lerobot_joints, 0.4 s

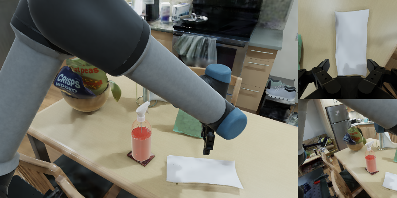R joints -213 -54 95 -131 -91 34, 609 -244 154, -1 -2 -100, -92 -39 2, 85. Camera 2 -348 719, 73 41 -54, 50 -87 1
{"j1.pos": -213.2, "j2.pos": -54.2, "j3.pos": 95.5, "j4.pos": -131.1, "j5.pos": -91.1, "j6.pos": 34.0, "grip.pos": 100}

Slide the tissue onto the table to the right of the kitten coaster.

{"done": true}
